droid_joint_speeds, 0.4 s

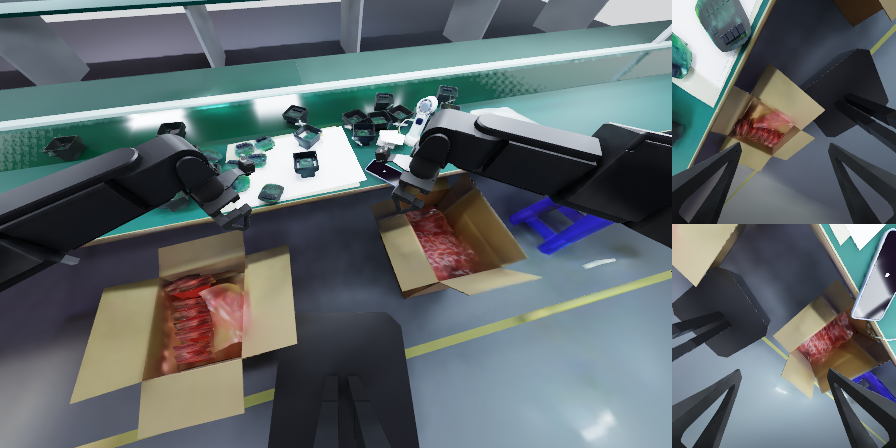R joints -63 40 78 -103 -69 -1 88, 515 -155 174, 0 1 -100, 86 -50 0, 99. L joints 45 -59 -60 112 66 8 -88, 464 280 167, 0 0 -100, -64 -77 0, 99. Torso joints 40. Base. Camera 220 28 551, 49 0 -87, 0 -100 0

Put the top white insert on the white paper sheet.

[0.00, 0.00, 0.00, 0.00, 0.00, 0.00, 0.00, 0.01, 0.00, 0.00, 0.00, 0.00, 0.00, 0.00, 0.00, 0.00, 0.000, 0.048, 0.003, 0.000]
